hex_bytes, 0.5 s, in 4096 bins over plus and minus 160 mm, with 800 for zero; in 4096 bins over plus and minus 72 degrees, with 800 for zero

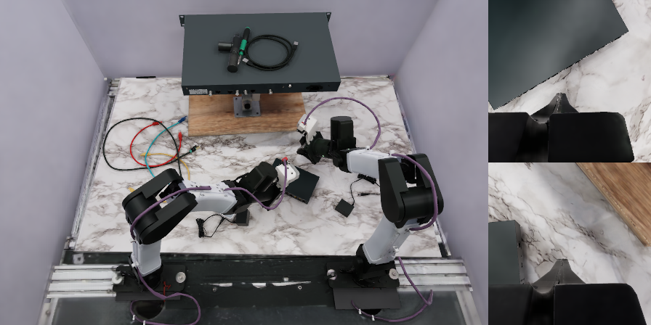R 191 911 557, -66 55 51, 57 -9 82, 0. L 106 938 403, 66 64 39, 55 -5 -84, 0. Camera 965, 0 87 49, 100 0 0

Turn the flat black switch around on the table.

7CA7D080680D7E780FFFF7FD805804805801804FFF
